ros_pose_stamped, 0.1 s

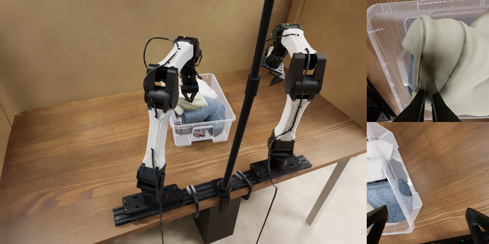R 298 -313 252, 30 17 -94, -51 -80 -31, 94. L 309 6 206, -2 -7 -100, 98 -20 -1, 9. Camera -559 313 867, 72 -23 -65, -31 -95 0
right_pose: {position: {x: 0.2985, y: -0.3132, z: 0.2523}, orientation: {x: -0.942, y: 0.286, z: -0.120, w: 0.129}}
right_gripper: {position: 0.0940}
left_pose: {position: {x: 0.3092, y: 0.0057, z: 0.2064}, orientation: {x: 0.773, y: 0.634, z: -0.030, w: 0.020}}
left_gripper: {position: 0.0088}

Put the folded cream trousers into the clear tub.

right_gripper: {position: 0.0952}
left_pose: {position: {x: 0.3055, y: 0.0046, z: 0.2032}, orientation: {x: 0.779, y: 0.625, z: -0.054, w: 0.007}}
left_gripper: {position: 0.0301}
